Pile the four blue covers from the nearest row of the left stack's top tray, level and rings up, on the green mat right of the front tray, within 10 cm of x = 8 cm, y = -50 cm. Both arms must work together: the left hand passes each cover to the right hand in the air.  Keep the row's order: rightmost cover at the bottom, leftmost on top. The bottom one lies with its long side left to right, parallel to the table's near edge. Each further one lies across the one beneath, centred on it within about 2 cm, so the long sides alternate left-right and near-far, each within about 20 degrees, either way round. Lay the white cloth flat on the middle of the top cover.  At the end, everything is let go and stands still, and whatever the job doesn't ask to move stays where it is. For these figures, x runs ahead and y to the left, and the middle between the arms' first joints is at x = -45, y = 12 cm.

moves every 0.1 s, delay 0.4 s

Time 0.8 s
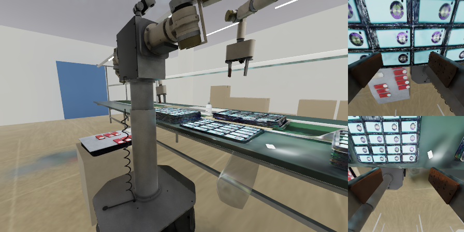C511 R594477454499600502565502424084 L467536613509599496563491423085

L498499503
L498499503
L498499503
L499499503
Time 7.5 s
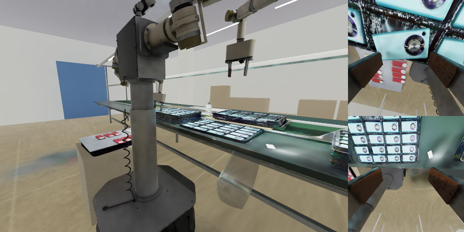C511 R594477454499600502565502424084 L460546601479598502578518440085

L532468476515509511500
L529467475515508509500
L525468476514507507500
L520472479512505505500
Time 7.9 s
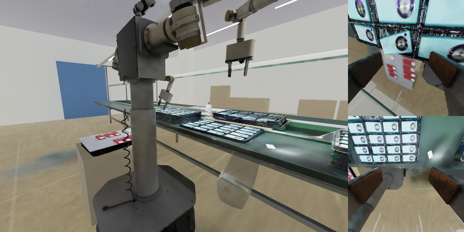C511 R594477454499600502565502424084 L471536594458587527561549438085

L515479483509504503500
L509487489505502502500
L504495496
L501500499
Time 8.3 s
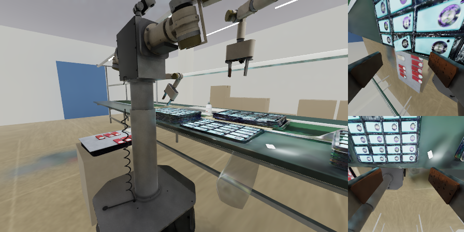C511 R594477454499600502565502424084 L481522585452573548549568446085

hold
hold
hold
L502514500
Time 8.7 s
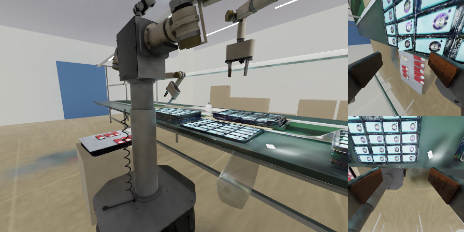C511 R594477454499600502565502424084 L484519582452570552547571448085

L504545499499500499500
L501567498
L497555496
L497525497
L499505499
hold
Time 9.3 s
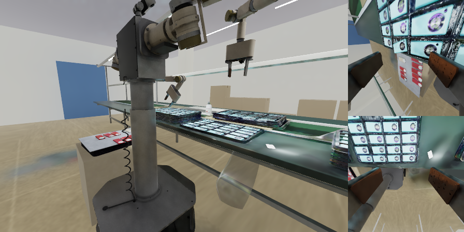C511 R594477454499600502565502424084 L485534582453571552548570448085

hold
hold
L501503500
L503506500
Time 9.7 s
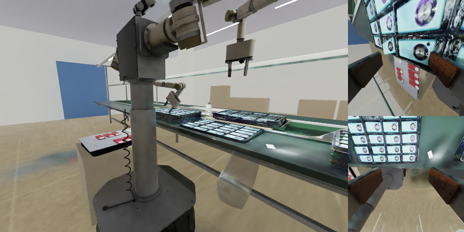C511 R594477454499600502565502424084 L484541581452571552548570447085

L501505502
L498504503
L497502503
L497500503
L498500502
hold
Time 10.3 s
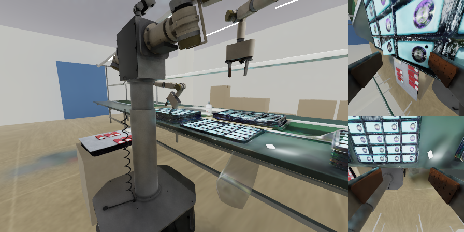C511 R594477454499600502565502424084 L485543582452571552548571448085

L500496499
L501492499
L503496501496501494500
L504501504491501489500
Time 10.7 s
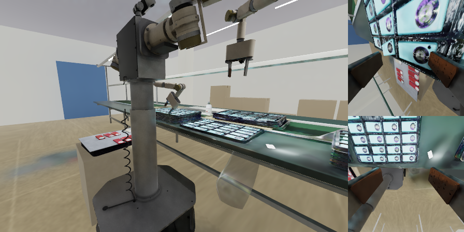C511 R594477454499600502565502424084 L484543583452571552548571448085

L500501506494500493500
L500500506496499494500
L502502504493500492500
L501501505494500493500
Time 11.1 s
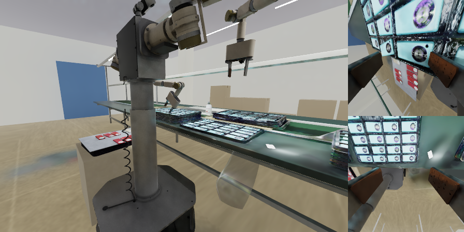C511 R594477454499600502565502424084 L485542582459578547552562442085

L500501505494500493500
L501502504494500493500
L500501505495499494500
L500501503495499494500
